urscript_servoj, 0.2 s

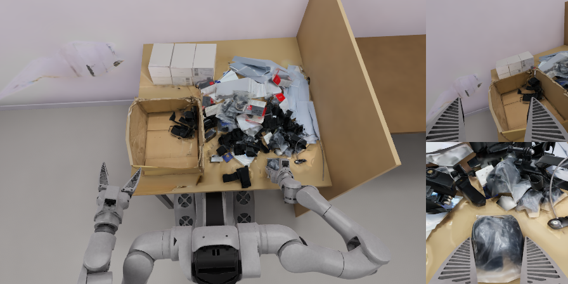R joints -148 -72 35 -139 100 -28 -49, 380 -340 19, 56 -5 -82, -8 -100 1, 92. L joints 139 20 -147 -168 -126 68 -10, 273 333 438, 93 2 -37, -10 -94 -32, 119. Camera -46 -7 1330, 42 0 -91, -5 -100 -2
servoj([-2.5874, -1.2528, 0.6058, -2.4343, 1.7438, -0.4851, -0.8468]) # right
rq_move(59) # right
servoj([2.4176, 0.3567, -2.5612, -2.9360, -2.1988, 1.1914, -0.1788]) # left
rq_move(3) # left

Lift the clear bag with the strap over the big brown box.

servoj([-2.6064, -1.2139, 0.6796, -2.4738, 1.7808, -0.5382, -0.8690]) # right
rq_move(77) # right
